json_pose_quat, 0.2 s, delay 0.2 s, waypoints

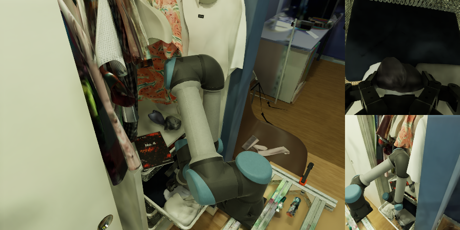R 371 -63 -253, 46 -16 -87, -1 -98 18, 72. Camera -105 535 846, 49 -60 -63, -77 -64 0
{"arm": {"position": [0.371, -0.063, -0.253], "rotation": [0.087, 0.967, 0.015, 0.238], "gripper": 0.072}}

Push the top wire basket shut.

{"arm": {"position": [0.371, -0.063, -0.257], "rotation": [0.090, 0.967, 0.015, 0.237], "gripper": 0.032}}
